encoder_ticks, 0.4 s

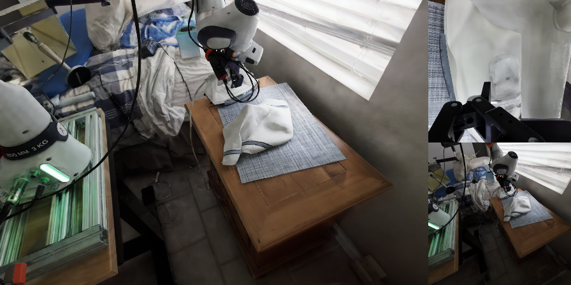R joints -4 49 20 -106 28 156 -16, 599 227 42, -1 46 -89, 0 89 46, 80. Camera 297 -491 531, 17 64 -75, 92 -38 -12
2001,2602,2277,836,2367,3817,1866,80

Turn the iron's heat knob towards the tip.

1992,2577,2279,817,2371,3808,1864,80
